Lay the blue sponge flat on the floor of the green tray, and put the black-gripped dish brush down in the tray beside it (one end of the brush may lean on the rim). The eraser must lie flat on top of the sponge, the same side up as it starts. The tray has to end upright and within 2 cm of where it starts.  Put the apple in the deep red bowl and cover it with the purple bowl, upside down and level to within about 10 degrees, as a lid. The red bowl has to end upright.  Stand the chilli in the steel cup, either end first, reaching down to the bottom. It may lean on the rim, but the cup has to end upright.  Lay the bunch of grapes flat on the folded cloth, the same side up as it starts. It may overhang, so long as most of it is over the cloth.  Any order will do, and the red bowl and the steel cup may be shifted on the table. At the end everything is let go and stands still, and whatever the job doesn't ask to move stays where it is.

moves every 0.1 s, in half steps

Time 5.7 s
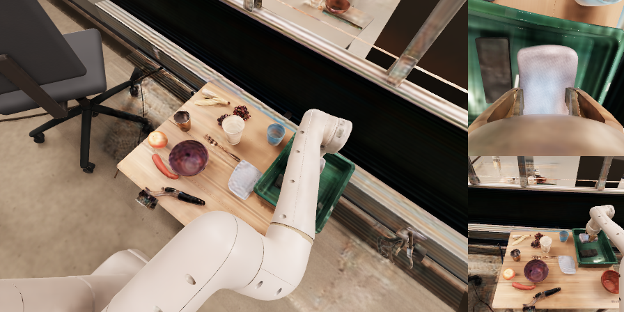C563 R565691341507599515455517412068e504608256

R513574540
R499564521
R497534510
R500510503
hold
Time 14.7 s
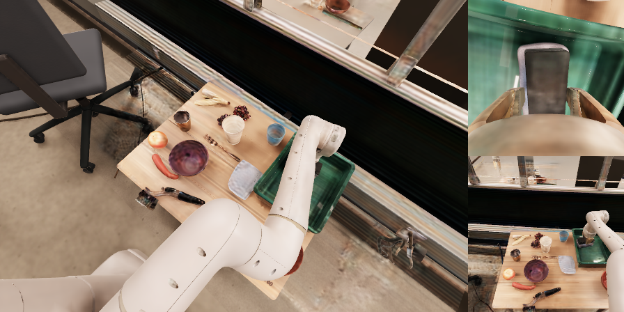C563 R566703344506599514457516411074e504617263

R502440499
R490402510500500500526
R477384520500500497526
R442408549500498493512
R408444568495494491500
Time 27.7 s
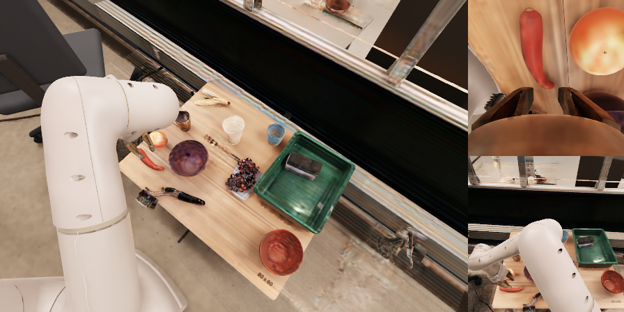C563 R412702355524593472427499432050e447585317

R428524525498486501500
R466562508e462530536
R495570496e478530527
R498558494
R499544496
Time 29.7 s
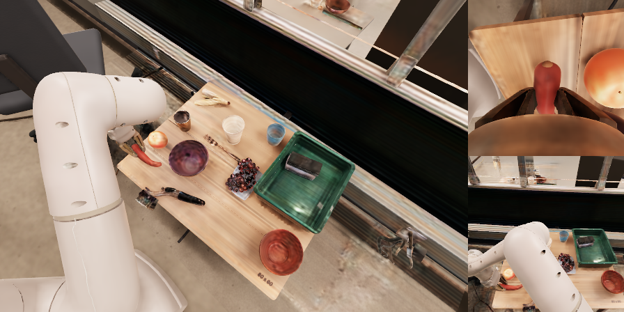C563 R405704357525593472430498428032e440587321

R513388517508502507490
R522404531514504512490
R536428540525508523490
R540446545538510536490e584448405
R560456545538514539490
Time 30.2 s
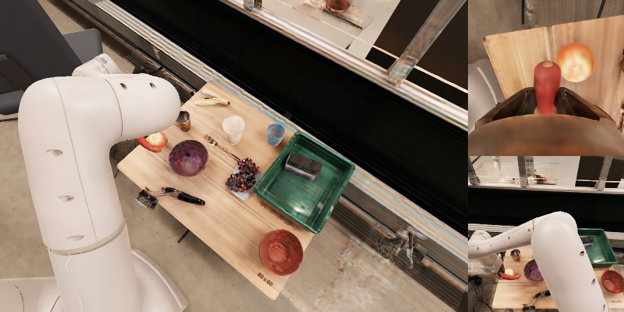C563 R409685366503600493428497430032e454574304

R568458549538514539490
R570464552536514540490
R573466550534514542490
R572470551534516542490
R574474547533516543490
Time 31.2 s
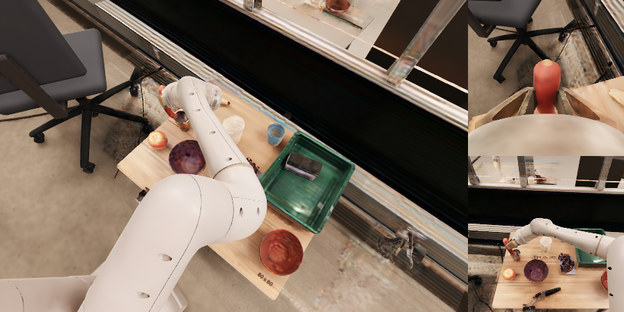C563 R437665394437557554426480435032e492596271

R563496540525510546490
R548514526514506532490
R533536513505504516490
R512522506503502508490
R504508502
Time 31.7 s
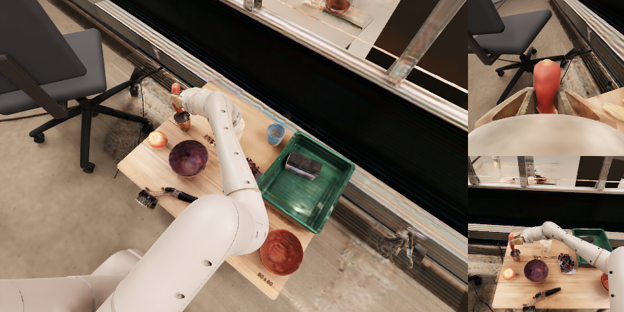C563 R445667399430538561429473435032e499615269

hold
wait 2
R503526498
R504552495
R502574496
R499580498
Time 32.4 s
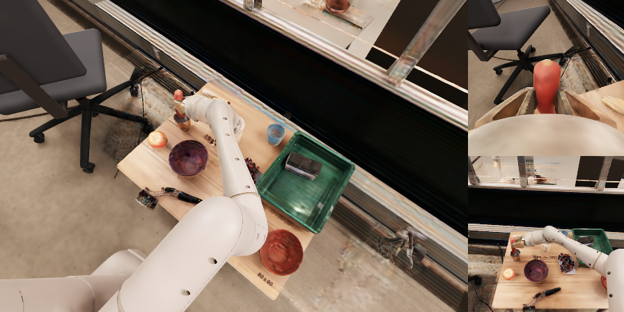C563 R446677398430537561429474435032e500621269

R499572498
R497564500
R497550500
R496540501
R497522502497500500530
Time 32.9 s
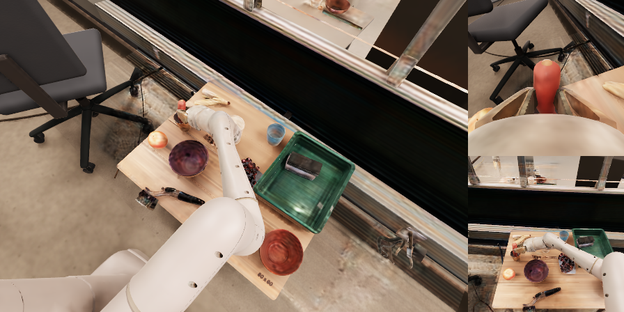C563 R446689398430537562429473435032e501629270

R498510501497500500530
R498500501500500500523
R498500501500500500505
hold
hold
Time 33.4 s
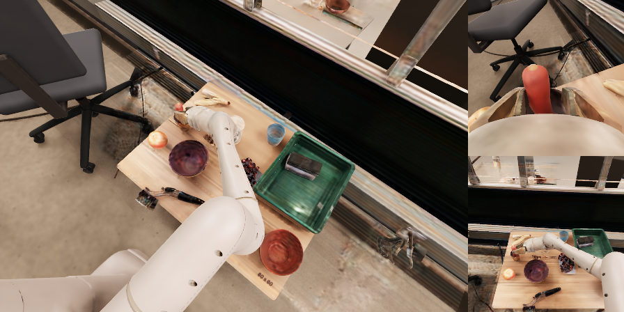C563 R446690398430538561428472436060e501629270

hold
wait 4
R519482483
R539462465
R532452453492500486540
R514450449484498472540
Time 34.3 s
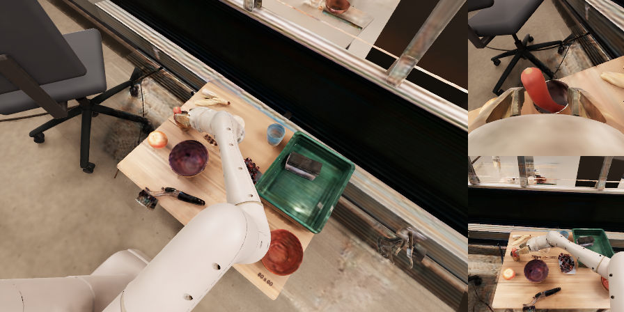C563 R449685391433545558427473437085e501619267

R477448460478494459540
R450456471473492448523
R425454474471486446510
R419450479470482448500
R419454479468482449500
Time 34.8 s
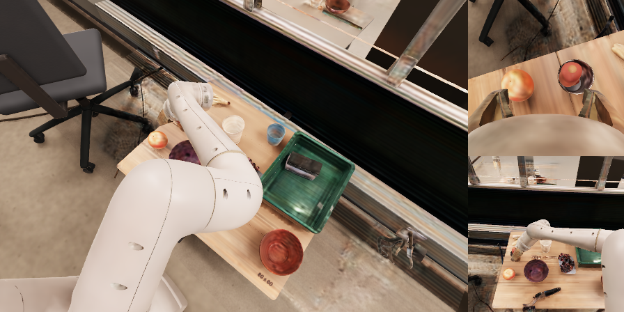C563 R439678381459584535422487439117e484584276

R415458482469482450500
R419472484468480452500
R425484484465482454500
R425512487470484465500
R426534489476486473500
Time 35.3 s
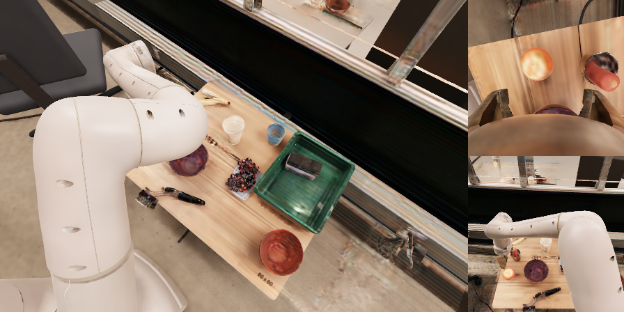C563 R423677376494600503426498432117e463572296

R451570489486492485500
R468594494498494497500
R493586490
R500564490
R501534494
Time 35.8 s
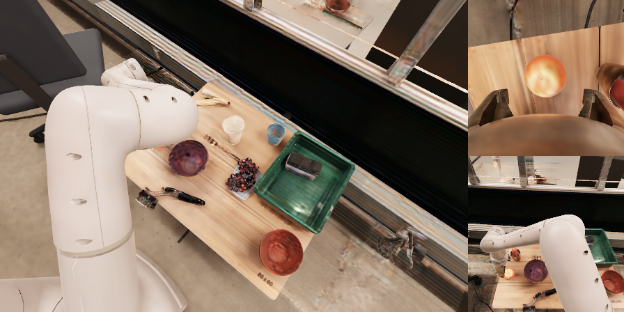C563 R418694375498600501428499430117e458579305

R501514494
R500504497
hold
R500528497
R502554499
R501564494
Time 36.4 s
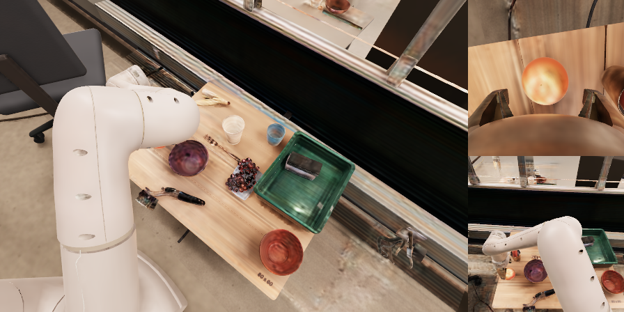C563 R418701375498600501428499430117e458582308

R498560494497500500500
R499548496
R499538496
R499520498497500500460
R499506498497500500460
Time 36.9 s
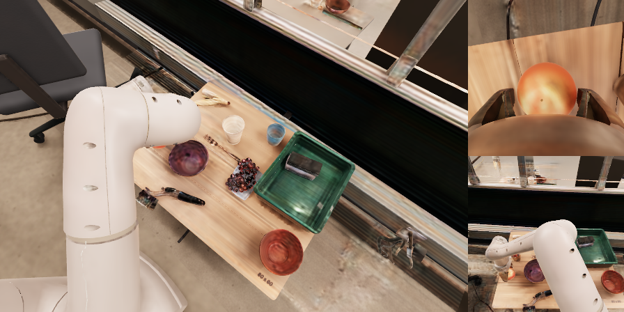C563 R418710375498600499428498430094e458587312

R498500501500500500460
R500500500500500500460
R500500500500500500460
R500500500500500500460
R500500500500500500460
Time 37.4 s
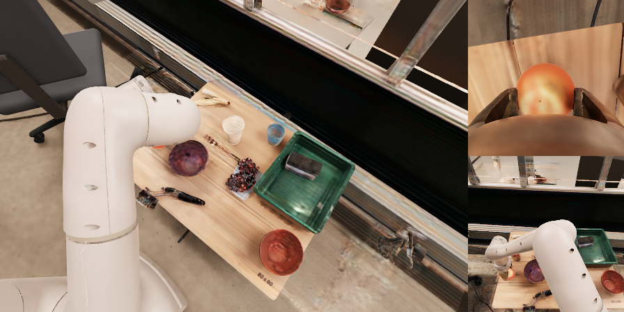C563 R418710375498600499428498430083e457587312

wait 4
R500468500
R500438500
R508400497
R520378490
R557408459
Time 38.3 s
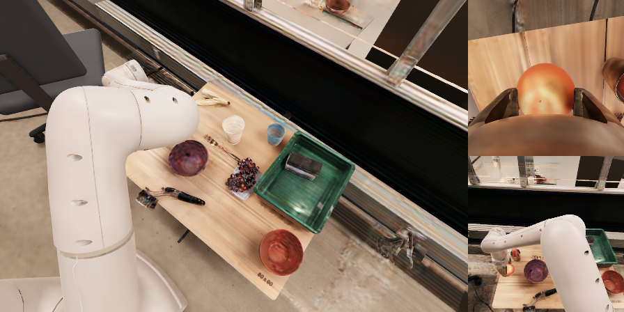C563 R420692371498600498429497430083e460577302

R586448431
R608476414
R610484413
R611490408
R611490408
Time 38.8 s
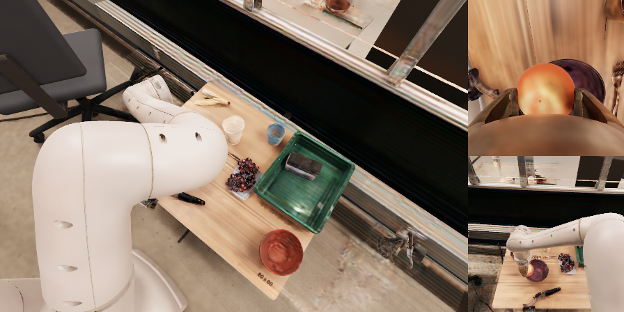C563 R443687350498600499430497429083e472568279

R609488409e547482391
R606488408e542484390
R611492405
R611492405
R608492404
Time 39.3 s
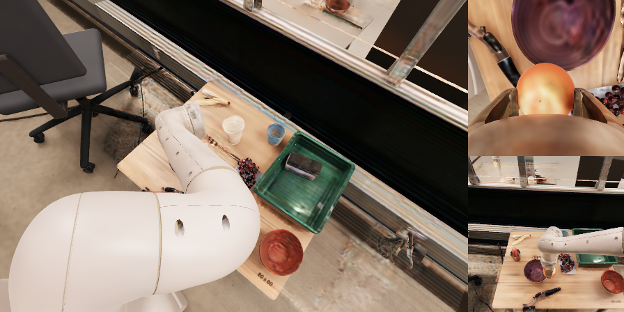C563 R468686328498600499430498429083e480564255

R608492404
R607492403
R605494404
R604494402
R604494402
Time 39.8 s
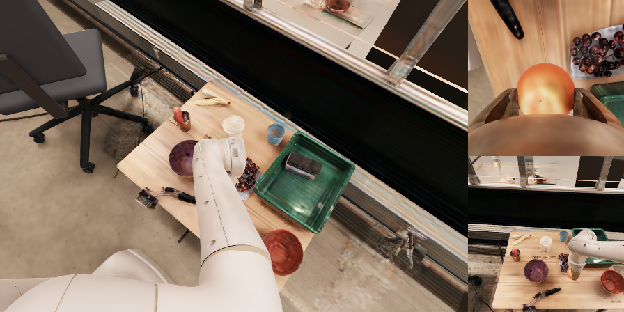C563 R494685304498600499430497429083e482561233

R605492404502506499490
R603492404502506499490e505508421
R601494402e506512425
R602498399
R600498400
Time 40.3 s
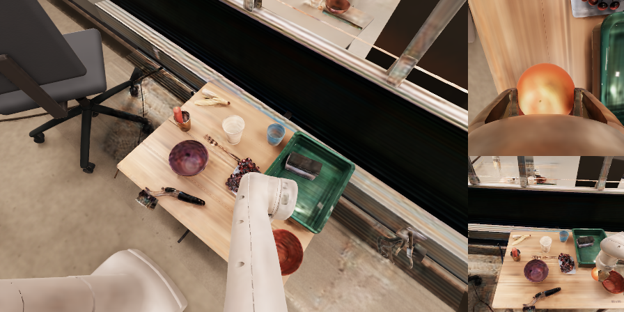C563 R519683282498600499430499429083e483563216

R597498403
R582516417
R569534429
R540544457
R519546475
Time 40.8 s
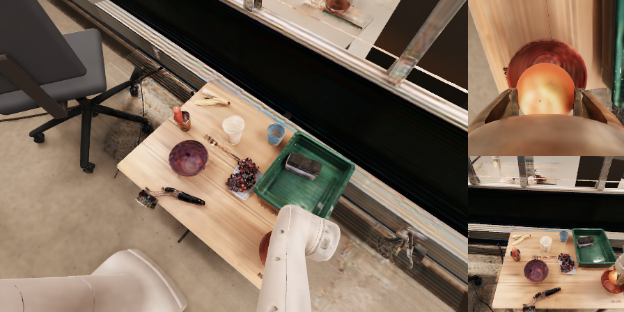C563 R536689266499600499428499430083e486567210

R505528491
R502510493
hold
hold
hold
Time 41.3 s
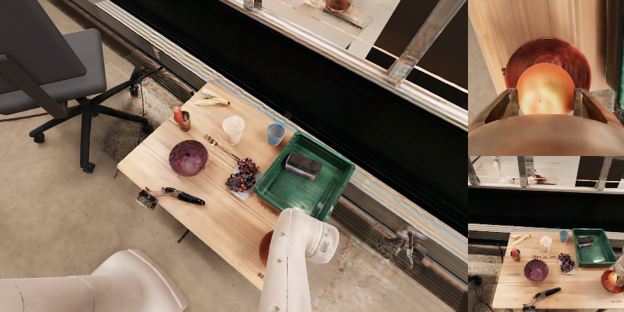C563 R536691265498600499428498430083e488569210

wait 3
R501524502
R501546502
R496556498
R494554499
R494544502
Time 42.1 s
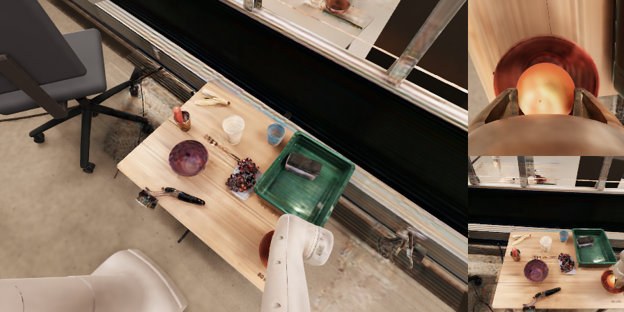C563 R537701265499600500428499431082e491573211

R494536502
R494520502498500501514
R493508500498500501514
R497502502498498501511
hold
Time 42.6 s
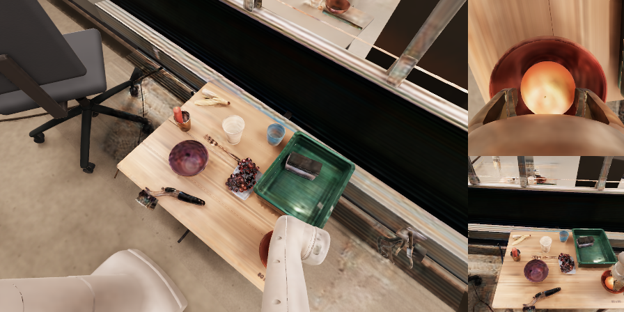C563 R537705264498600499428498431095e492575213

R497502502
R497502502
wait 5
R500470500
R500440500
R471430522503494498476
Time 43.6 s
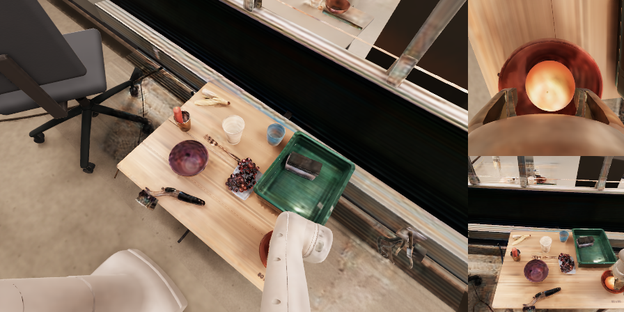C563 R535699265497600498429497430089e490572213

R440436541503490498476
R412466553502484499489
R399492562502480499500
R390506567500478500500
R391506568500478500500
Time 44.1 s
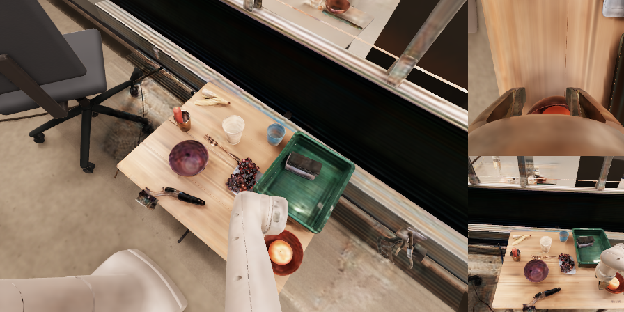C563 R510695278497600498440497420072e485565216

R390506570502478499500
R390506570502478499500
R388508568502478499500
R388508568502478499500
R387508569500476500500e504512565
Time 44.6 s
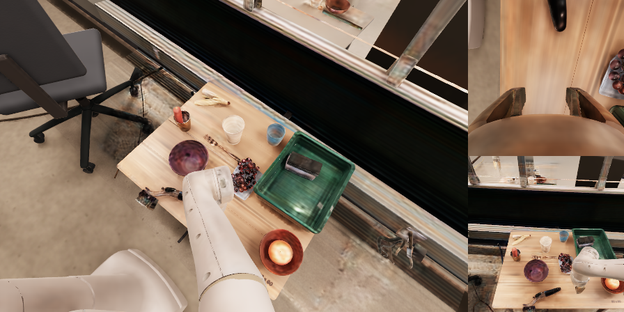C563 R485697293498600499452498412072e484564228

R386508572500476500500e505516572
R386514565500478500500
R385514563500478500500
R397514559500478500500
R409514552500480500500
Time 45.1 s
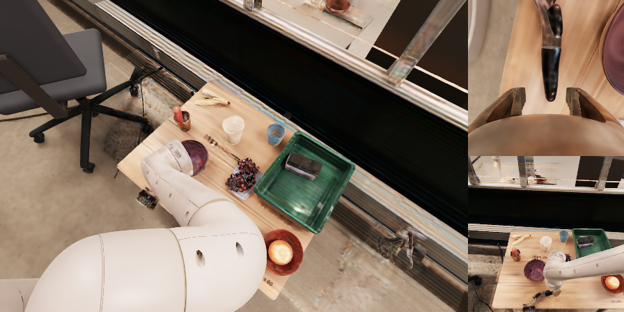C563 R456700310499600499470498405072e484568249

R439522532498486501500
R462532519498492501500
R483522508
R491508502
hold
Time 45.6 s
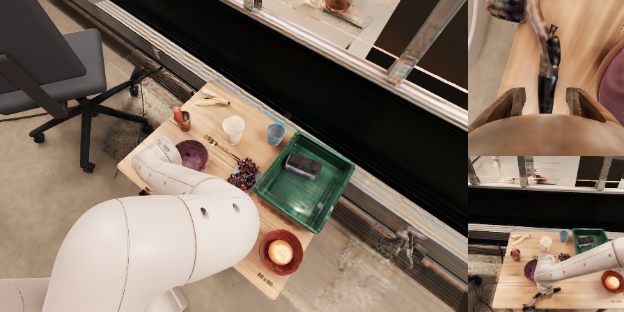C563 R449704313499600498475497403072e484572259

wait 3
R501522502
R501544502
R498552497
R495546496
R496538498
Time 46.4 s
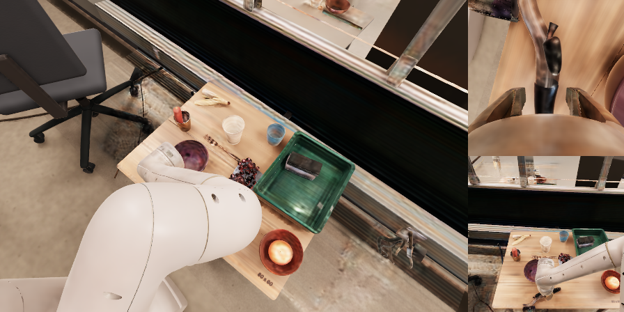C563 R449714314499600498475498403072e486577264

R496532498
R498518497501500502460
R499506498501500502460
R502500499500500500460
R502500499500500500462
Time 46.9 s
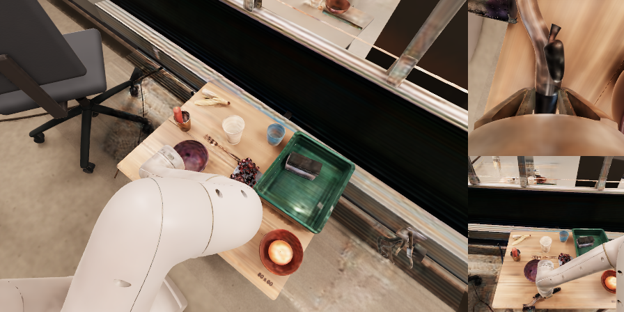C563 R449717314498600499475498403037e487579266

R502500499500500500464
R502500499500500500464
R502500499500500500464
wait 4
R500468500
R500436500
R516398505502504499490
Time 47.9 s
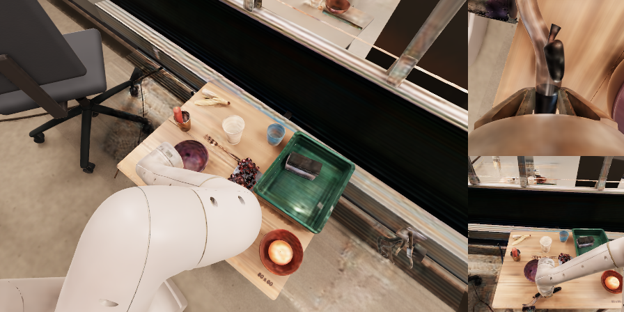C563 R449709312497600497475497403036e485575261

R532378508502508499490
R581408511503542498490
R620450509505576496490
R638478500500582497490
R637486501500576500490
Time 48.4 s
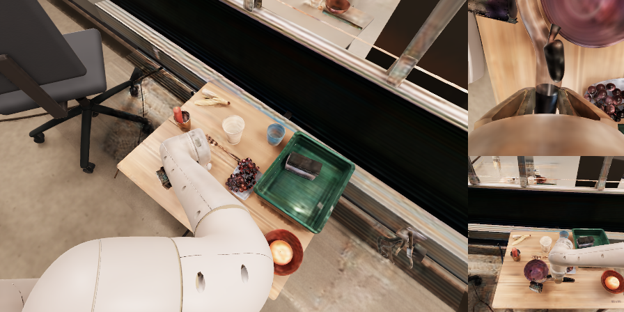C563 R469693315498600499437498422036e484567246

R634494501500576500490
R636496499500578500490
R632496502500576500490e528530484
R631496500500574500490e530534490
R633498499501576502490
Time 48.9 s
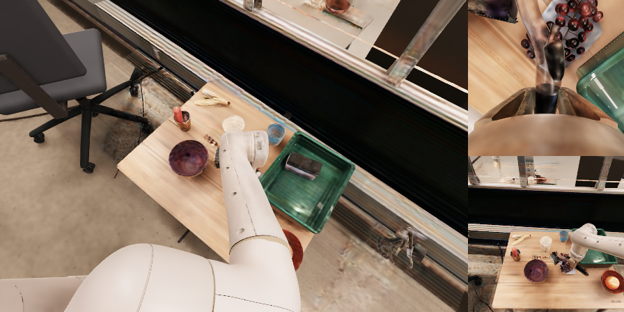C563 R504691317499600501402499482036e490572241

R634498498501576502490
R632498502500574500490
R630498501498574501490
R628500505500574500490
R627502508500574500490
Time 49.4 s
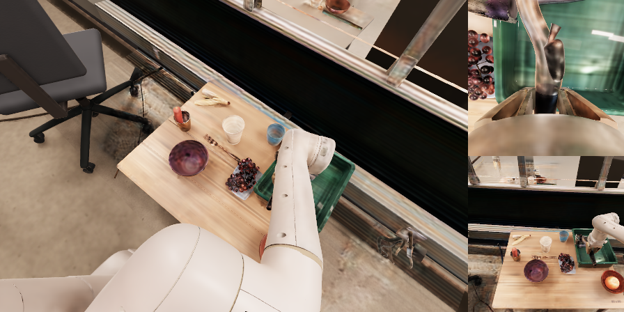C563 R545688317500600502419498558036e498584246

R624510508500578503490
R621520510500582500490
R594548508498558501490
R569570508498532501490
R535574506498514501490
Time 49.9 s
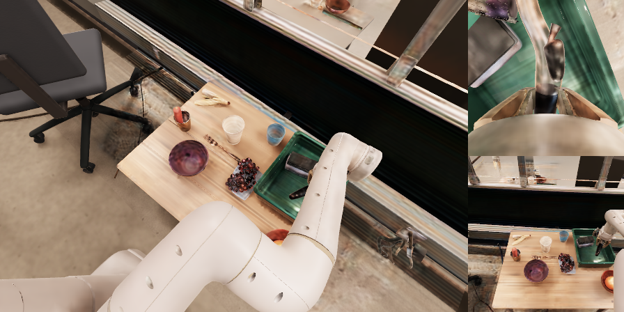C563 R573696318501600502459498591036e504603256

R510564503
R501532504
R501508504
R502498506
R500498507
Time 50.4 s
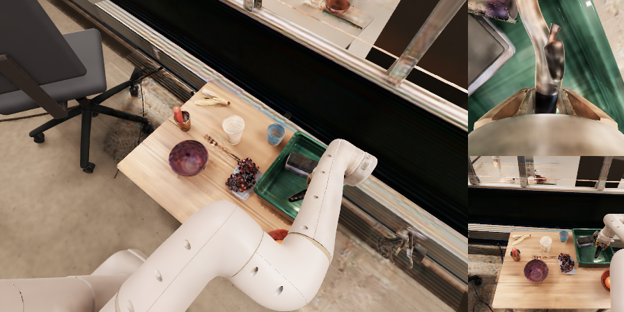C563 R573702318500600502460498592036e506609258

R499498506
R499496506
R501498504
R500498503
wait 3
R500524500
R500550500
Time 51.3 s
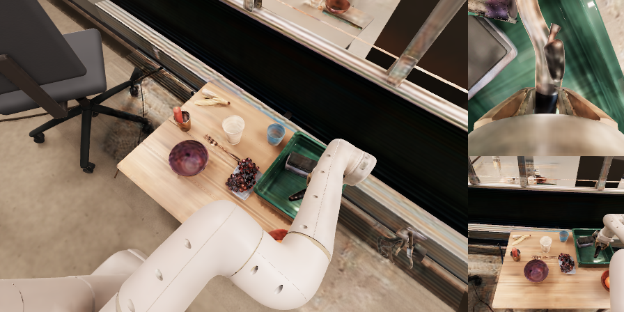C563 R574704319501600502460498591036e506609258

R498556497
R496546498
R499524498500502500516
R499510498500502500516
R500504497498500501513
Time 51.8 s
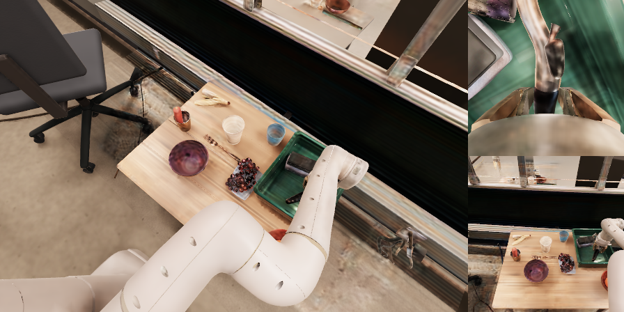C563 R573711319500600502460498592050e506613259

hold
hold
hold
hold
hold
hold
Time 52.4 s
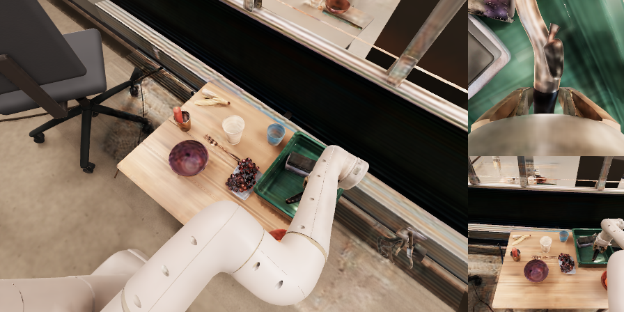C563 R573712318500600502460498592051e506613259

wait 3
R500470500
R500440500
R496400505
R488380507
R445406527502478503500
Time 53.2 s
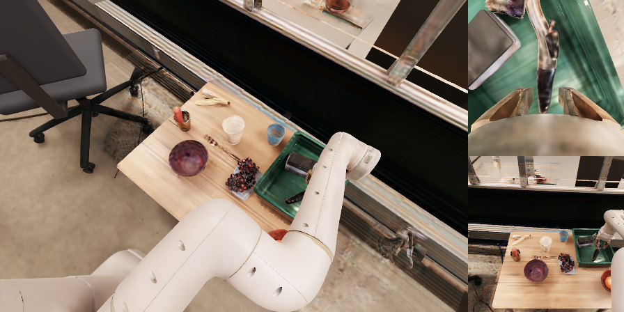C563 R570694319499600501457499590051e504603258

R406444542502456509500
R384476549501450512500
R382488550501452512500
R381494549501454512500
R379496550503452510500
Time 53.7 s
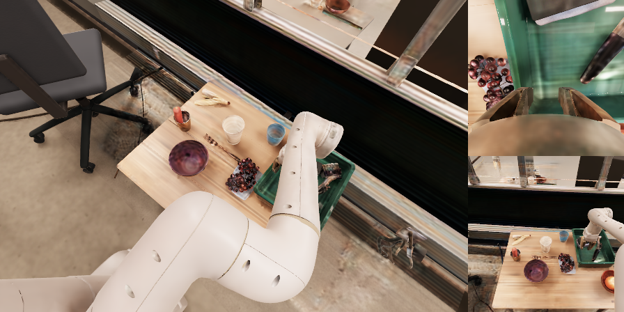C563 R539690330487599499423491563051e499592259

R379498550504452512500
R381498549505454514500
R380500547505454514500
R378500548507454512500
R377502549508454514500
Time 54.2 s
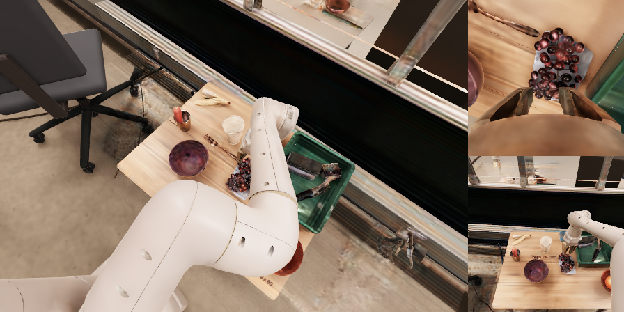C563 R508691342477597496406478525051e495589264

R378502548508452514500
R380502547510454513500
R377502547511456514500
R392504540510460513500
R407508536509464511500
